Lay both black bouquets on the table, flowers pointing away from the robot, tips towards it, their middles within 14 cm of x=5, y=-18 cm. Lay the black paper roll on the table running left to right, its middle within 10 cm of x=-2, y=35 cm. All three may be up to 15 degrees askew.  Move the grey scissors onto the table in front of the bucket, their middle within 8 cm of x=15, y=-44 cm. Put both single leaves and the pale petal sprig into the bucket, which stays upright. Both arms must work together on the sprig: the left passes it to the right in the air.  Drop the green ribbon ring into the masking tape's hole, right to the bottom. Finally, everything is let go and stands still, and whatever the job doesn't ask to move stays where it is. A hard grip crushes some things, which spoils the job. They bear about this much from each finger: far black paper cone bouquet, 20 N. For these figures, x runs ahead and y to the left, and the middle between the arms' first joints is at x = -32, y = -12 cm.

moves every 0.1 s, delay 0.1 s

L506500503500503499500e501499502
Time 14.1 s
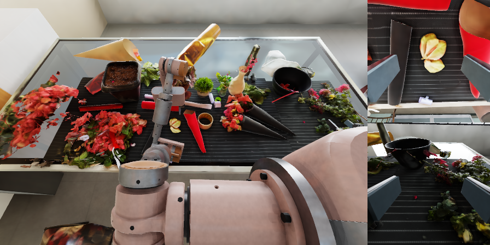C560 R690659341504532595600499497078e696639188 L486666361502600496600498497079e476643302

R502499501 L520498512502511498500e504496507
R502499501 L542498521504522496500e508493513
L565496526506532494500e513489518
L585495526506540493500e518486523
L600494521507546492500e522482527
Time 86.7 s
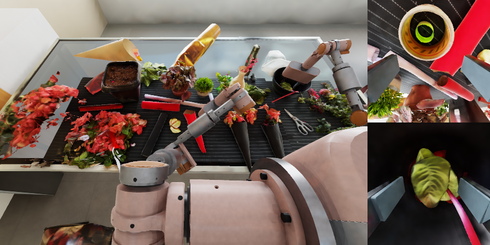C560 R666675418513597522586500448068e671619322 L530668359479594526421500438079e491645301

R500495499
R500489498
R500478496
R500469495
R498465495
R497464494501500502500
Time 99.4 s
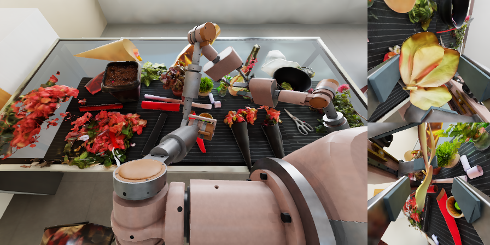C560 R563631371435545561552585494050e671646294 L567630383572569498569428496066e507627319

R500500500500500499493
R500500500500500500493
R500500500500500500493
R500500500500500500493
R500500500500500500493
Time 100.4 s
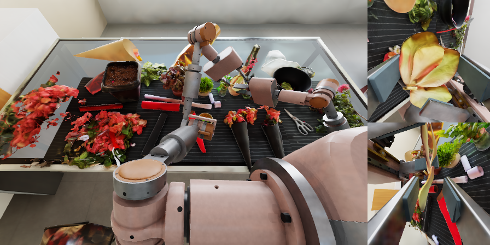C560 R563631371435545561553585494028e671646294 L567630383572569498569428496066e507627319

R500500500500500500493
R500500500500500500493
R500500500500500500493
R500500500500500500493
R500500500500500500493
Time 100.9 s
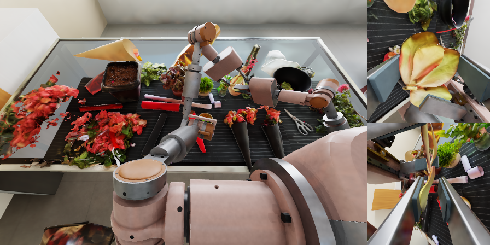C560 R563630371435545561553585494016e671646294 L567630383572569498569428496066e507627319

R500500500500500500493
R500500500500500500495
R500500500500500500495
R500500500500500500506
hold
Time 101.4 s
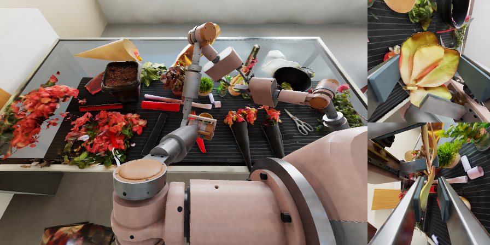C560 R563631371435545561553585494016e671646294 L567630383572569498569428496066e507627319

hold
hold
L500500500499500500514
L500500500499500500513
L500500500500500500505
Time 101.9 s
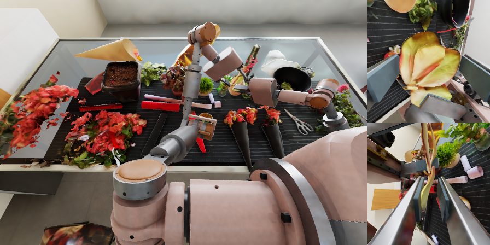C560 R563631371435545561553585494016e671646294 L567630383572569497569428497076e507627319

hold
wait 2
L496496500
L492492500
L485485500e474496509
L478479501e465493512
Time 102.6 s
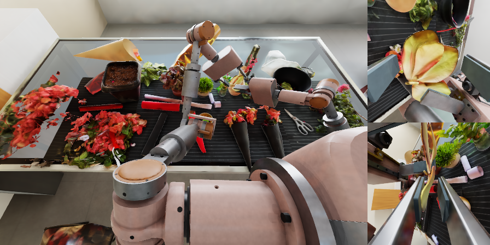C560 R563631371435545561553585494016e671646294 L565628382572569497569428497079e505626320

L474478502
L475477501
L482482500e472491509
L487488501e470493507
L492496501
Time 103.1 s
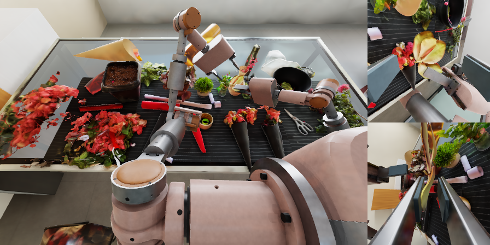C560 R563631371435545561553585494016e671646294 L554618383572569497569428497079e492622325

L497499501
hold
hold
R506504507500501497500e501499502
R524516524500504490500e504494509
R549528545500508481500e510488519
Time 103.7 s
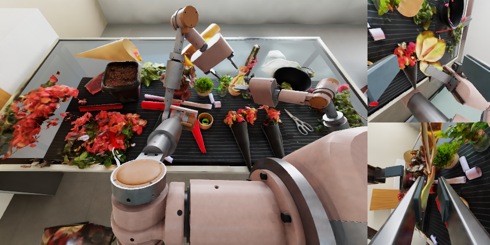C560 R566633374439548562558581493016e672644297 L553618383572569497569428497079e489621326

R575534561498511473500e514482527
R599532568496513468500e517476533
R616524566493515466500e519471535
R626513556490516467500e520468535
R625501540487516471500e520467532
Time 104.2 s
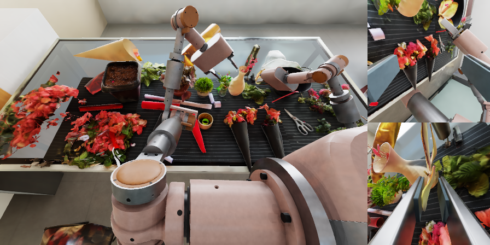C560 R611648401483575564587542474016e679635309 L553618383572569497569428497079e489621326

R616492525486516476500e519468528
R597487512486514482500e516471523
R572486503488510488500e512477517
R543489500493506493500e508486510
R517495500498503497500e503494504
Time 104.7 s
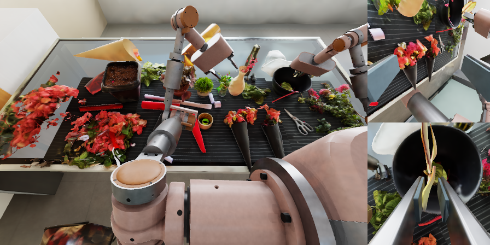C560 R662644408525587543586501449016e687621320 L553618383572569497569428497079e489621326

R504499500
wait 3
R500504501
R501508501
R502516502
R502522503e493513490
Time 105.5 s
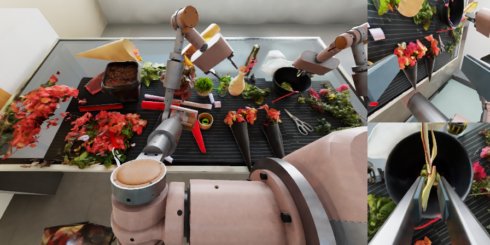C560 R663645409526587543586500449016e688621321 L553618383572569497569428497079e489621326

R502526503e491515489
R500528503
R500528504
R500527505
R500526505
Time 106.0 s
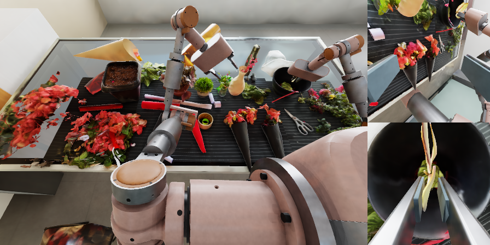C560 R664660412526586543586500448016e685627316 L553618383572569497569428497079e489621326

R500525504
R500519503e492508494
R500513502e491506494
R499507500500500501514
R500502500500500500513
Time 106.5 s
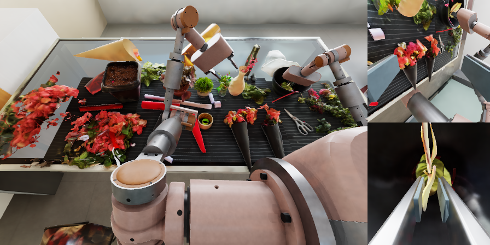C560 R664668413526587543585500448024e683630314 L553618383572569497569428497079e489621326

hold
hold
hold
hold
R500492497
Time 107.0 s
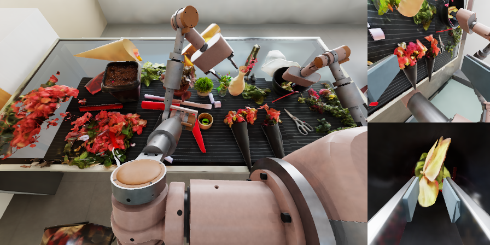C560 R664668413526587543585500448029e683630314 L553618383572569497569428497079e489621326

R500484495
R501470488
R502459483
R505454479500500501540
R506455477500500501540
